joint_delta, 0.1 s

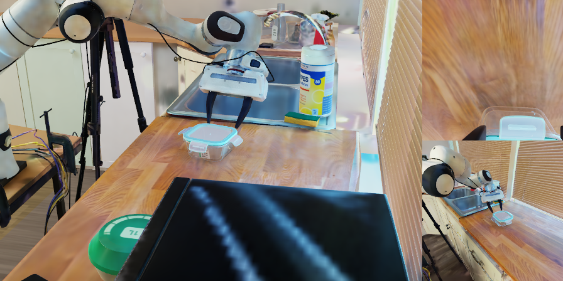R joints 13 49 10 -60 -39 86 -5, 688 79 67, -17 -61 -77, 97 -25 -2, 80. Camera 899 -1279 588, -17 91 -39, 98 18 -1

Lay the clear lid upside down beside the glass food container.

R494494501471506527528500
